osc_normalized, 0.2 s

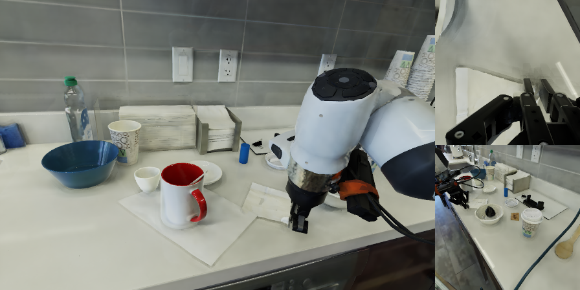R 412 88 21, 17 -30 -94, -54 77 -35, 12. Camera 217 506 395, 67 -60 -44, -64 -77 8

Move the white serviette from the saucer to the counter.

[0.004, -0.002, 0.002, -0.006, -0.009, -0.001, 0.13]
